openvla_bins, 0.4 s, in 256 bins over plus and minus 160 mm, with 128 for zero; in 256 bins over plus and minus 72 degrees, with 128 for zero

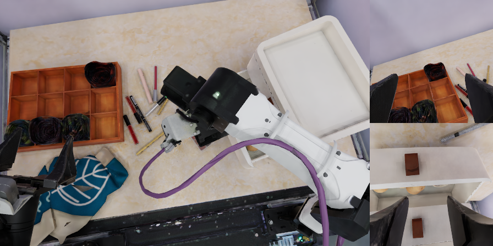R 97 -24 589, 10 7 99, -41 -91 11, 51. L -272 31 452, 15 -98 10, 98 16 11, 89. Camera 764, 0 -23 -97

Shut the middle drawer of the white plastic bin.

120 144 168 125 143 127 149 128 128 128 128 128 128 254
